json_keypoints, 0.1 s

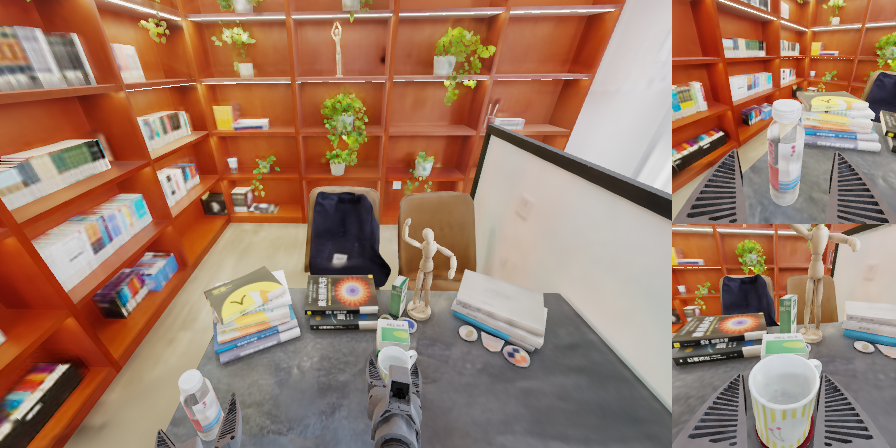R 452 -107 79, 89 -18 -42, -20 -98 -1, 97. L 312 292 137, 81 47 -34, 50 -86 0, 119. Base. Camera 49 25 716, 86 1 -50, 0 -100 -1
{"right": {"points": [345.6, -86.2, 129.5, 463.8, -50.1, 79.4, 441.0, -164.4, 78.8]}, "left": {"points": [214.0, 235.8, 177.8, 346.5, 232.3, 137.1, 276.8, 352.5, 136.8]}, "base": [0.0, 0.0, 0.000]}

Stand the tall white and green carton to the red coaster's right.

{"right": {"points": [347.5, -87.2, 133.7, 466.7, -47.9, 84.7, 442.4, -168.2, 82.9]}, "base": [-0.2, 0.2, -0.001]}
